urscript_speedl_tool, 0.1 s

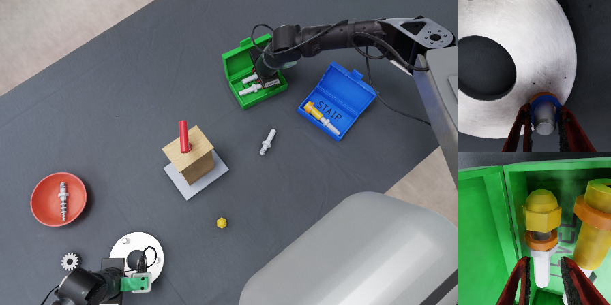R 75 883 481, -21 96 18, 39 25 -89, 22. L -267 898 -69, 0 100 0, 1 0 -100, 24. Camera 919, 0 96 28, 100 0 0

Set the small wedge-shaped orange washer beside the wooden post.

speedl(in_tool([0.004, -0.002, 0.000, 0.00, 0.00, 0.00]), a=5) # right
rq_move(201) # right
speedl(in_tool([-0.010, 0.006, -0.070, 0.00, -0.02, -0.03]), a=5) # left
rq_move(229) # left
